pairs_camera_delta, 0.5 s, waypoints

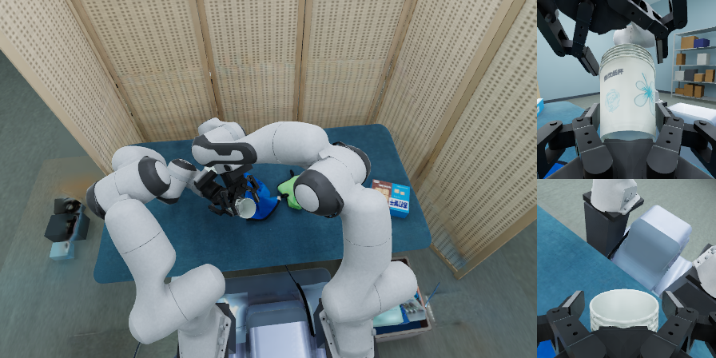R -76 102 1105, 40 88 24, -72 47 -51, 85. L -120 107 1171, 79 44 -42, -60 68 -43, 59. Camera 1187, -2 -56 -83

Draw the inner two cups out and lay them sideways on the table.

R: position x=-1 y=+0 z=+0 rotation rx=-0.1 ry=-0.4 rz=+0.3 grip=-12 | L: position x=+0 y=+0 z=+0 rotation rx=+0.1 ry=-0.1 rz=+0.0 grip=-1
